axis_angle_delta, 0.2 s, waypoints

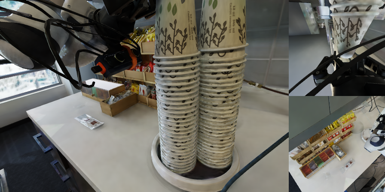R 455 -365 413, 21 -92 33, 98 22 0, 67. Camera 209 -508 331, 66 65 -38, 66 -74 -11

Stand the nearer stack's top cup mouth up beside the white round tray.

position: 0.7 -0.8 -3.0; rotation: 0.71 0.26 0.65 1.4; gripper: 6.7
